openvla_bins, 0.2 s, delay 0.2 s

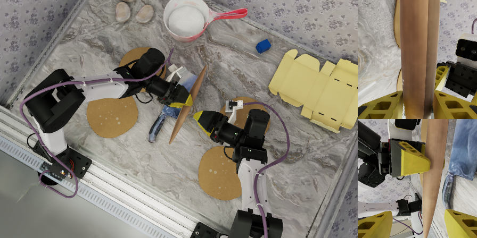R 63 3 943, -82 -40 40, 27 34 90, 53. L 26 -49 997, 84 48 25, 35 -14 -93, 27. Camera 1062, 0 -21 -98

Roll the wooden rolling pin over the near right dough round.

128 128 128 128 128 127 142 128 128 129 128 128 128 56
